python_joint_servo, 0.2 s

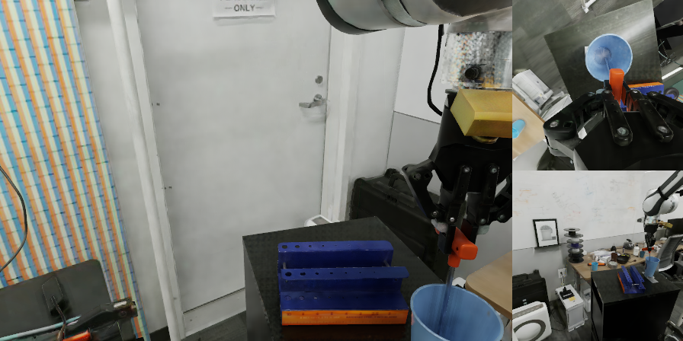R joints -6 15 -5 -118 -5 129 -64, 555 -124 203, -9 -8 -99, -83 55 3, 19. Camera 212 -309 445, 42 81 -41, 88 -47 -3
arm.servo_j([-0.104, 0.267, -0.085, -2.054, -0.096, 2.255, -1.116])
arm.gripper.move(0.019)

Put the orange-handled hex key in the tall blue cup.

arm.servo_j([-0.103, 0.297, -0.090, -2.099, -0.098, 2.363, -1.091])
arm.gripper.move(0.000)
